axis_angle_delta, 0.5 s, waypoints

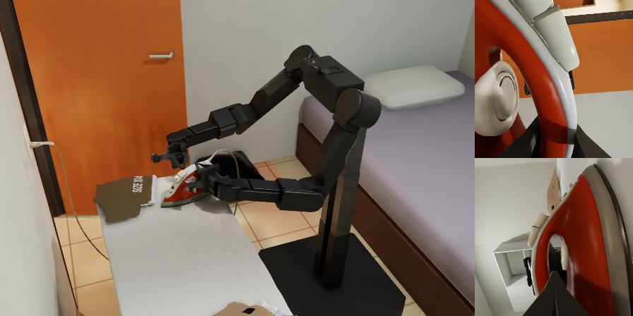R 581 -46 78, 7 100 -4, -7 -4 -100, 0. L 535 3 95, 34 -94 2, -9 -1 100, 24. Camera 918 1483 1181, -28 -77 -56, -94 34 0

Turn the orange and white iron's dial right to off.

right position: 0.0 -0.2 0.0; rotation: -0.68 0.00 -0.73 0.2
left position: 0.0 -0.1 -0.1; rotation: 0.11 0.98 -0.15 0.4; gripper: 3.9
